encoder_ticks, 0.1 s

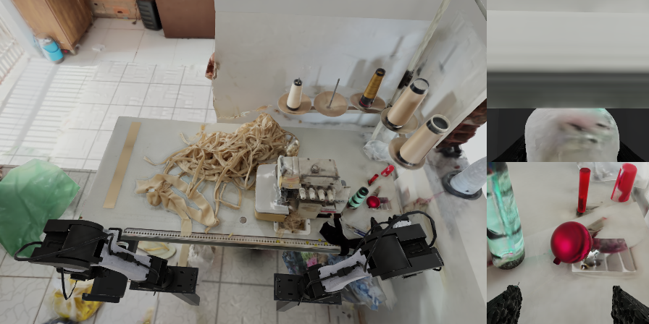R joints -75 108 40 5 -68 -61, 232 -491 52, 94 7 -35, 7 -100 -1, 59. L joints 88 106 28 -11 32 87, 99 432 -59, 54 -1 -84, 0 -100 1, 37. Camera -136 -28 1000, 52 3 -86, 7 -100 1
1195,3281,2504,2108,1276,1359,59,3052,3259,2370,1927,2415,3040,37

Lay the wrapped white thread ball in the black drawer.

1202,3281,2499,2128,1283,1374,61,3052,3259,2370,1926,2415,3040,29
